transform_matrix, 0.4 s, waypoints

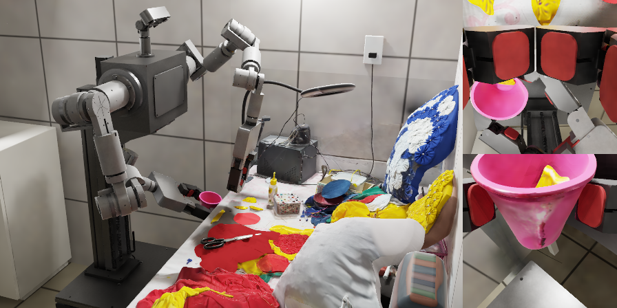R 196 121 -53, 52 68 -51, 67 -70 -25, 56. L 326 61 53, -18 -9 -98, 0 -100 9, 1. Camera 939 -1679 890, -32 88 -34, 94 34 0
right matrix: 0.531 0.670 0.519 0.196 0.213 -0.698 0.683 0.121 0.820 -0.253 -0.513 -0.053; gripper: 0.056
left matrix: 0.983 -0.005 -0.184 0.326 -0.021 -0.996 -0.088 0.061 -0.183 0.091 -0.979 0.053; gripper: 0.001

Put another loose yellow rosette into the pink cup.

right matrix: 0.533 0.669 0.518 0.196 0.212 -0.698 0.684 0.121 0.819 -0.254 -0.514 -0.053; gripper: 0.045
left matrix: 0.983 -0.006 -0.183 0.337 -0.023 -0.996 -0.087 0.058 -0.182 0.090 -0.979 0.037; gripper: 0.000
